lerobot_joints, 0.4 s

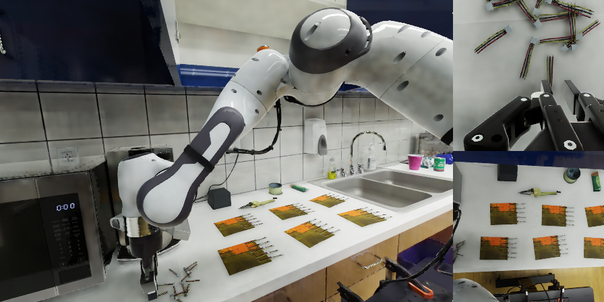R joints 26 47 27 -99 -29 138 -19, 413 511 24, -2 0 -100, -100 8 2, 20. Camera -46 487 424, 91 -39 -13, -40 -91 -5
{"j1.pos": 26.1, "j2.pos": 46.6, "j3.pos": 27.2, "j4.pos": -99.1, "j5.pos": -28.7, "j6.pos": 137.7, "j7.pos": -19.2, "grip.pos": 23}

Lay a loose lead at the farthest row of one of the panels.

{"j1.pos": 26.7, "j2.pos": 47.9, "j3.pos": 26.2, "j4.pos": -98.5, "j5.pos": -29.7, "j6.pos": 138.7, "j7.pos": -18.9, "grip.pos": 23}
